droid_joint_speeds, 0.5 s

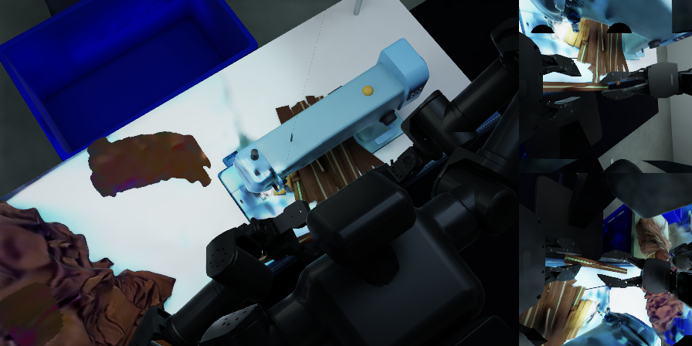R joints 38 -119 14 -150 -42 3 3, 158 -115 66, -3 63 -78, 100 5 0, 26. L joints -24 43 -61 -153 -6 75 -57, 174 -26 65, -10 -56 -82, -98 17 0, 55. Camera -49 268 1531, 27 -18 -95, -56 -83 0

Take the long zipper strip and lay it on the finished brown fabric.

[0.00, 0.00, 0.00, 0.00, 0.00, 0.00, 0.00, 0.89, 0.01, 0.01, 0.01, 0.02, 0.00, -0.04, 0.01, 0.53]
